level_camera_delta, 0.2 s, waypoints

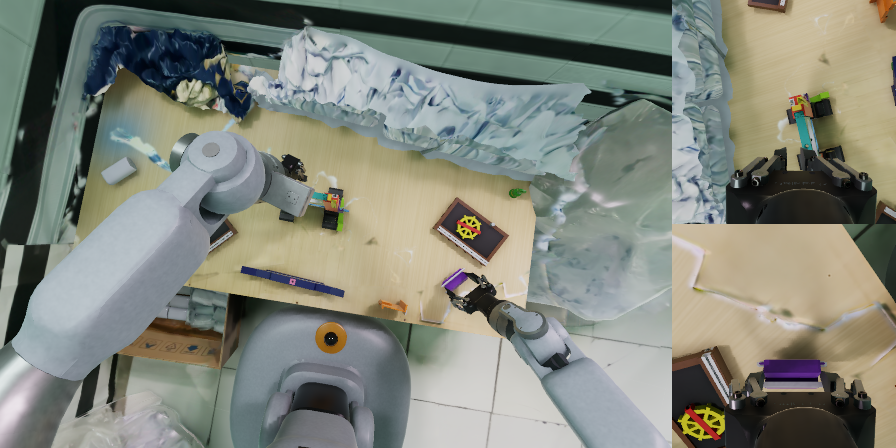R 323 954 -99, -23 92 31, -79 0 -61, 65. L -75 688 125, 21 97 13, -42 21 -89, 17. Camera 987, -1 100 6, 100 1 0

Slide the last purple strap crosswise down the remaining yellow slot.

R500506501499500500459 L500500500500500500499
